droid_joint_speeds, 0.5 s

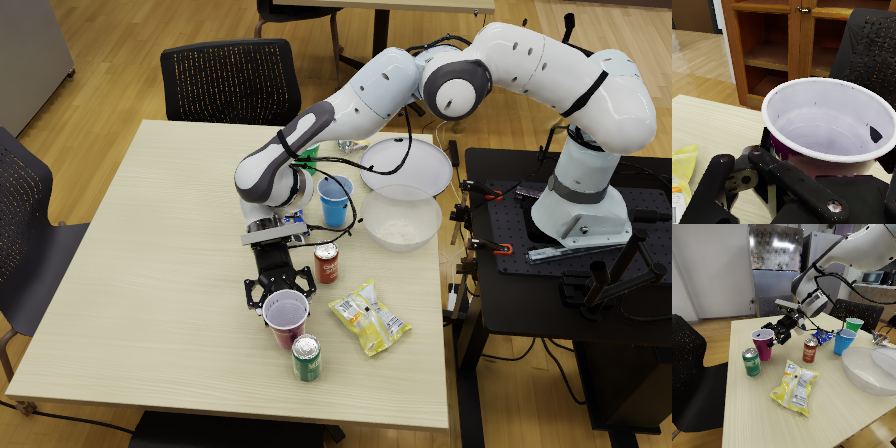R joints -3 70 17 -70 54 103 42, 608 336 110, -34 89 -29, 93 36 1, 81. Camera 467 919 1077, 5 -66 -75, -100 -8 0

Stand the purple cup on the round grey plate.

[-0.01, 0.00, 0.01, 0.00, -0.01, 0.00, 0.00, 0.06]
